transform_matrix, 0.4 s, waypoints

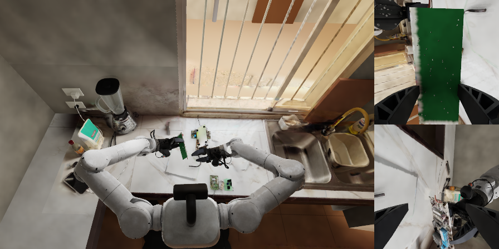R 358 -48 155, -6 93 -35, -2 35 94, 85. L 455 39 146, 29 -84 -46, 0 48 -88, 62. Camera -120 23 1229, 55 -2 -83, -3 -100 1
right matrix: -0.998 -0.015 -0.062 0.358 -0.063 0.351 0.934 -0.048 0.007 0.936 -0.352 0.155; gripper: 0.085
left matrix: -0.956 -0.004 0.294 0.455 -0.260 0.476 -0.840 0.039 -0.137 -0.879 -0.456 0.146; gripper: 0.062

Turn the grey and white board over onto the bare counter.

right matrix: -0.994 -0.010 -0.106 0.395 -0.106 -0.019 0.994 0.008 -0.012 1.000 0.018 0.165
left matrix: -0.949 0.017 0.316 0.415 -0.314 0.059 -0.948 0.081 -0.035 -0.998 -0.051 0.169; gripper: 0.031
